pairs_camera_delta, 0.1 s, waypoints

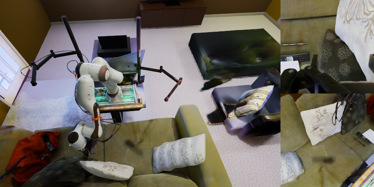R -410 465 1197, 1 57 82, 5 82 -57, 80. Camera 1648, 0 -58 -81

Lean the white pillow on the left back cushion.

position x=+17 y=+12 z=-32 rotation rx=-0.3 ry=+3.1 rz=+5.7 grip=-1
